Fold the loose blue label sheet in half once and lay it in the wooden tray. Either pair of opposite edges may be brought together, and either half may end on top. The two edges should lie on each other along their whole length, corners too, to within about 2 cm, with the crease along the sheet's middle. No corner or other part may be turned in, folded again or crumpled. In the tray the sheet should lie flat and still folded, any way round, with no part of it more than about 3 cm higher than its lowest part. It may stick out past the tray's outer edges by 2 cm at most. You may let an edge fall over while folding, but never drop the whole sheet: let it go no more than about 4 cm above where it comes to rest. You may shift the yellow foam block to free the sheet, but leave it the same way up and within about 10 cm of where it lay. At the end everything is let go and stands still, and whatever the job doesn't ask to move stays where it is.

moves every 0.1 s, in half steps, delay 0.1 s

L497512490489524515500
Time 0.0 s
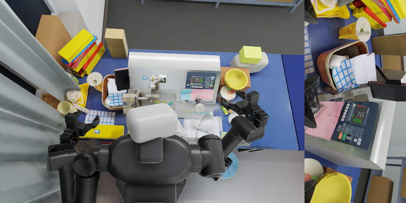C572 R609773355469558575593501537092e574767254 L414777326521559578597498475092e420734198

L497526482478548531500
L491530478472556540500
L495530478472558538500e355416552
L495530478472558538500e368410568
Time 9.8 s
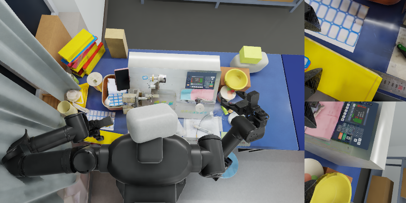C572 R609773355469558575593501537092e574767254 L424813305511599510535505407065e367704258

L540494572515408487485e505468580
L536494576515400487479e506470576
L532498572511400487485e508474572
L515512555507412490482e512480569
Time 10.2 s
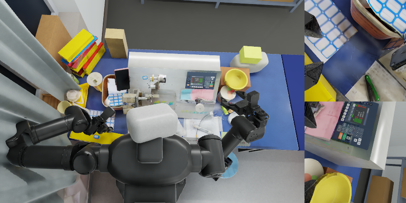C572 R609773355469558575593501537092e574767254 L435811319512595528584505445039e368700272

L514528533508434492488
L516548507506448492492
L516564491504454492500
L509544483498476496500
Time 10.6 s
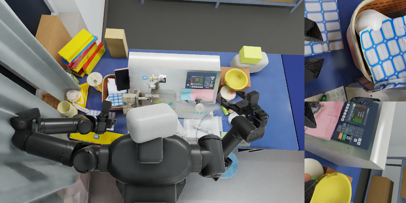C572 R609773355469558575593501537092e574767254 L437818326504592539599501488027e371700284

L505520482
hold
hold
hold
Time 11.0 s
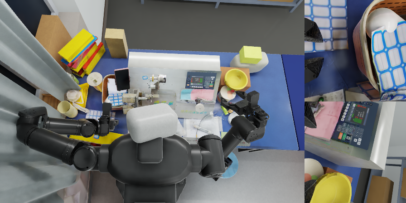C572 R609773355469558575593501537092e574767254 L438821324504593537599500489027e373703288

hold
L500504500
L500508502500498500500
L500510502
L500506500
L498506500
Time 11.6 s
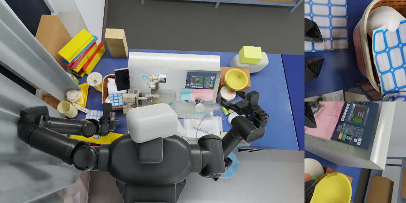C572 R609773355469558575593501537092e574767254 L438822324504593537599500490027e374704289

L500508502
L500506502
L500508500
L500510500
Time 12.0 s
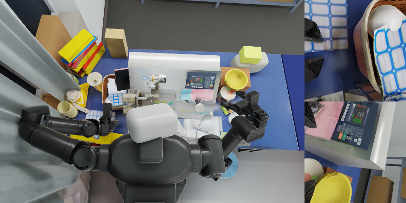C572 R609773355469558575593501537092e574767254 L438824324504593537600500490027e374704290

L500510500
L500510500
L500510500
L500500500
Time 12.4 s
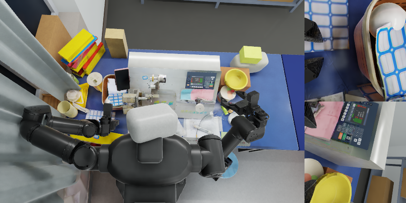C572 R609773355469558575593501537092e574767254 L438825324504593537600500490027e375705291

hold
hold
hold
L500500500500500500474
